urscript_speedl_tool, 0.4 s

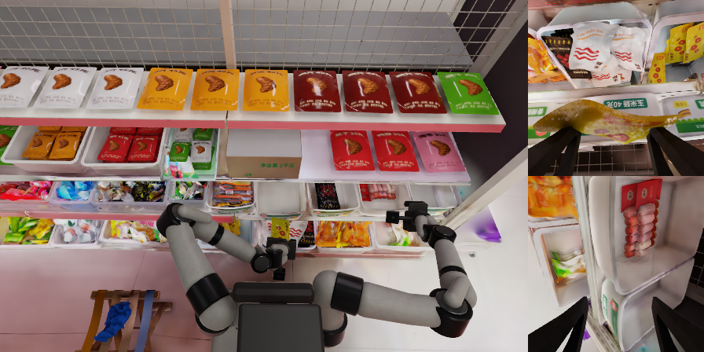R 542 1072 525, 1 79 62, 2 -62 79, 59. L 69 1144 430, 2 82 58, -100 -3 8, 59. Camera 1486, 0 84 54, 100 -1 0

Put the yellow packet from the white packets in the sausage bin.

speedl(in_tool([0.000, 0.000, 0.000, 0.00, 0.00, 0.00]), a=5) # right
rq_move(84) # right
speedl(in_tool([-0.164, -0.001, 0.024, 0.04, -0.08, -0.02]), a=5) # left
rq_move(105) # left
